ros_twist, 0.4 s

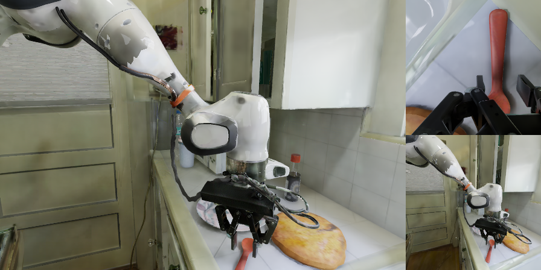R 558 -261 28, 0 -2 -100, -48 88 -2, 45. Camera 240 -572 376, 54 82 -20, 84 -55 0

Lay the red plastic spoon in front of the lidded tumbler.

twist: {linear: {x: 0.000, y: 0.000, z: 0.003}, angular: {x: 0.01, y: 0.00, z: -0.01}}
gripper: {position: 0.046}
